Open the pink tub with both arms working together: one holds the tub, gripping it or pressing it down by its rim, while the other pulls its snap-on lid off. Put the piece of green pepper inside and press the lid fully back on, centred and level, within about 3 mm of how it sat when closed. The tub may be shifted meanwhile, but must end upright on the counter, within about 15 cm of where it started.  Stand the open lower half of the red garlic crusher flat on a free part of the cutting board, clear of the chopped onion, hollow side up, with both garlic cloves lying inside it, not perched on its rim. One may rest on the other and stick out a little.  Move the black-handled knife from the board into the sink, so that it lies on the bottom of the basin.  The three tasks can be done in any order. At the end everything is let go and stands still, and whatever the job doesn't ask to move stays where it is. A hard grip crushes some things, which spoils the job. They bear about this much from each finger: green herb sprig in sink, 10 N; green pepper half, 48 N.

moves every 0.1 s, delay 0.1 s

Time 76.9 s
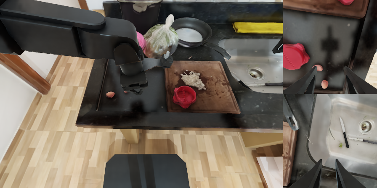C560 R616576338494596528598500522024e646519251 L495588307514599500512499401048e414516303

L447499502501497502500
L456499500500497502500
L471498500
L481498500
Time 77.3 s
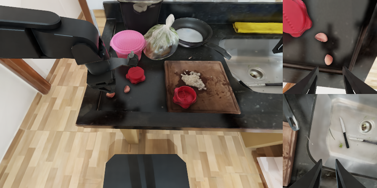C560 R616576338494596528598500522024e646519251 L474589308511599501517499401044e398513291

L492497500
L497497501
L500497501
L500498500
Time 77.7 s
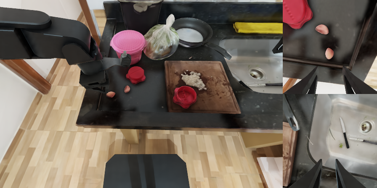C560 R616576338494596528598500522024e646519251 L471589308511599501517499401044e395512288

L500498500
L500498500
L500498500
L500498500
L500498500
L500498500
L500498500
L500498500
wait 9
L500505500
L501512500
L501520499499501501500
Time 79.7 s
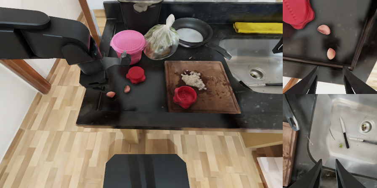C560 R616576338494596528598500522024e646519251 L471589309512599504516502401044e395513288

L501527497498502501500
L500525499
L502521499
L503519499
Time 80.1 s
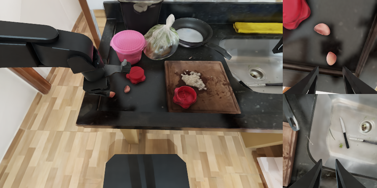C560 R616576338494596528598500522024e646519251 L471596309512599503515502401044e396517289

L503519498
L503518499
L502516499
L501511499
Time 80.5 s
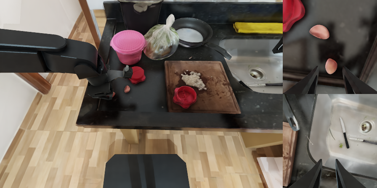C560 R616576338494596528598500522024e646519251 L471602309512599503515501401044e397520291

L501506499
L502504499499500501495
L502504499499500501495
L501503499499501501492
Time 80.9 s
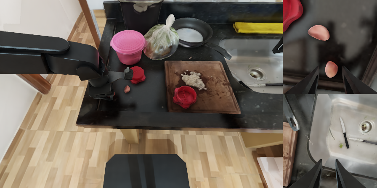C560 R616576338494596528598500522024e646519251 L472604309511599503515501401041e398521291

L499501500499500500492
L500500501500500500492e499503499
L500499500500500500492
L500500499499499500492
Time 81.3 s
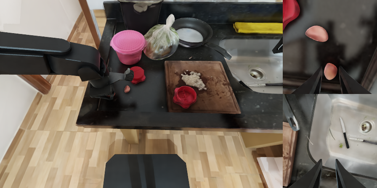C560 R616576338494596528598500522024e646519251 L472604309511599502514500401029e398521292

L499499500500499500492
L500499500500500500492
L499499500500500500492
L499499500500500500492
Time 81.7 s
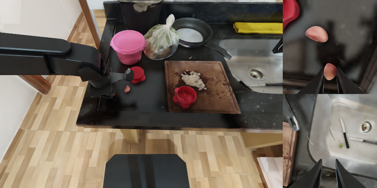C560 R616576338494596528598500522024e646519251 L472604309511599502514500401021e398522291

L499499501500500500495
L499499500500500500495
L499499501500500500506
hold
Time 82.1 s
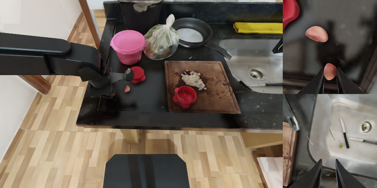C560 R616576338494596528598500522024e646519251 L472604309511599502514500401021e398522291

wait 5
L498491501
L498483501
L506471500
L515460501502500498500
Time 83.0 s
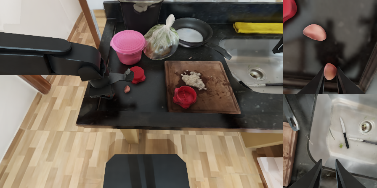C560 R616576338494596528598500522024e646519251 L471602308509600499515498401021e399521292

L540459499503501495500
L558466495502502495500
L574474489501505495500
L574478489502505496500
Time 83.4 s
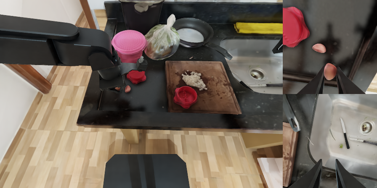C560 R616576338494596528598500522024e646519251 L490592308513599501518499402021e410519299

L571483489502504496500
L571486489501503496500
L568490490500502496500
L566493491500501496500
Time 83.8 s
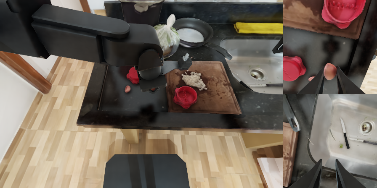C560 R616576338494596528598500522024e646519251 L514588305517599504516501401021e430521310

L555494493
L546494495
L531495498500500498500
L521495498e521489502
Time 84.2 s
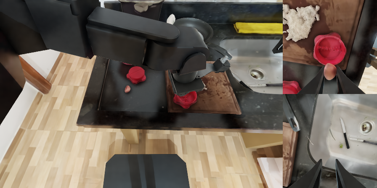C560 R616576338494596528598500522024e646519251 L536587302519598504515501401021e450523314

L509496499e510488501
L502494503
L500494502
L500494502
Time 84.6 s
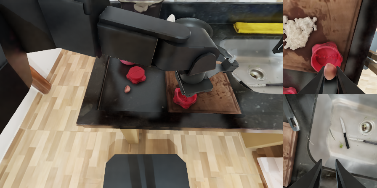C560 R616576338494596528598500522024e646519251 L538588302521598502516499401021e454523315

L500494502
L500494502
L500495501
L500497499
L500498498
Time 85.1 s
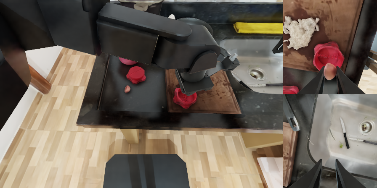C560 R616576338494596528598500522024e646519251 L538587303521598504516500401021e454521315

L500498498
L500498499
hold
L501503499
L502506499
L503509498
L503509500
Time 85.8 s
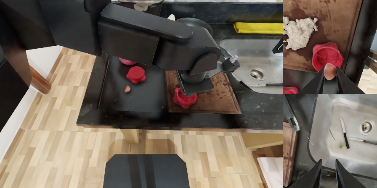C560 R616576338494596528598500522024e646519251 L539587302520598503515500401021e455521315

L502510500
L501508500
L502507499e504501500
L503508499e505501500
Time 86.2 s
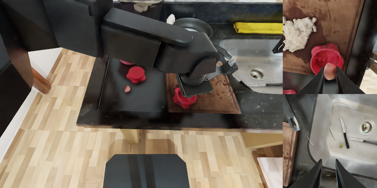C560 R616576338494596528598500522024e646519251 L539590302521598503515500401021e456522315

L501507500
L500504501499499500514
L500502502500499500508
hold
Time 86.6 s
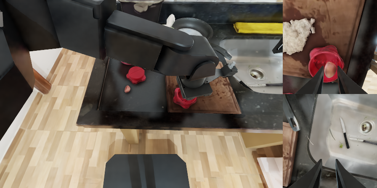C560 R616576338494596528598500522024e646519251 L540592302520598504515501401027e457523315

hold
hold
hold
hold
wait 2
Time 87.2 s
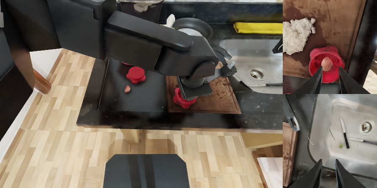C560 R616576338494596528598500522024e646519251 L540592302520598503515500401029e457523315

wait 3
L500491500
L500484500
L496475501500497500500
L492468504500493499500
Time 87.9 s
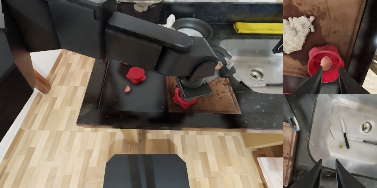C560 R616576338494596528598500522024e646519251 L539592302519598503517499402029e456523315

L477473507501488499516
L460484511500481500516
L446493511498477501510
L444495510498476501500
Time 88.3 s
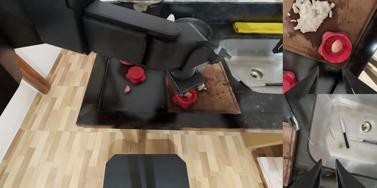C560 R616576338494596528598500522024e646519251 L526586307516598508545500411044e445520313

L443498508498476502500e453497490
L444502507498475501500e455500488
L447503508498476501500
L448504506497477502500
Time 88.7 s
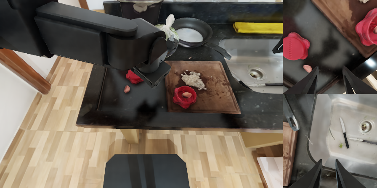C560 R616576338494596528598500522024e646519251 L502587312509599510575500434044e428520309

L458502505498481501500
L468499504498486500500
L479496503499490499500
L485496502500493499500
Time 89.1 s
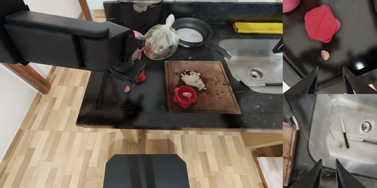C560 R616576338494596528598500522024e646519251 L489589314504599509588501452044e418522305

L494496499
L499495498
L501495498
L501495498
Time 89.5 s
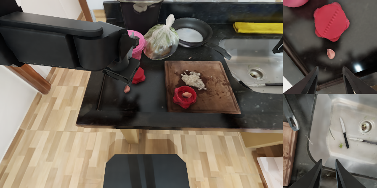C560 R616576338494596528598500522024e646519251 L486589315504599510590501456044e415522303

L500495498
L501495498
L500496499
L499497499
L499498500
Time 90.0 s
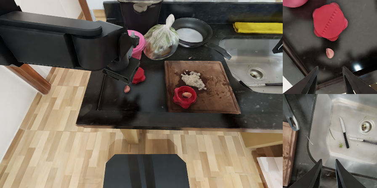C560 R616576338494596528598500522024e646519251 L486589314505599510590500456044e415522303

L500498500
L500498500
L500498500
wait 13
L501505501
L501512501
L500521501
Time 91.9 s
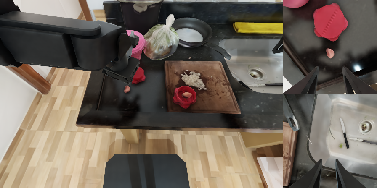C560 R616576338494596528598500522024e646519251 L486589314506599510590499456044e415523303

L500526502499498501500
L499524503
L499522502
L499519502
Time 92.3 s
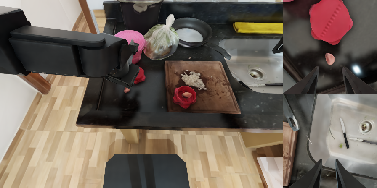C560 R616576338494596528598500522024e646519251 L486597315506599510591498458044e415529303

L499519503
L500518501
L500516502
L501510501
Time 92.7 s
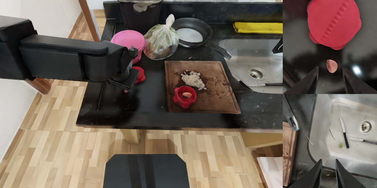C560 R616576338494596528598500522024e646519251 L486603316506599509591498458044e415532302

L501506500
L502504500500501501495
L502504500500501501495
L502504500500501501492
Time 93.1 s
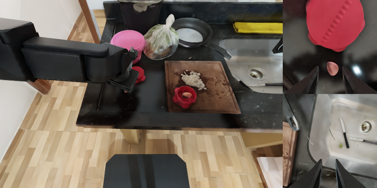C560 R616576338494596528598500522024e646519251 L486603316506599509591498458040e415533302

L502504500500501501492
L501503499500500501492
L500501500500500501492
L501499500500500500492
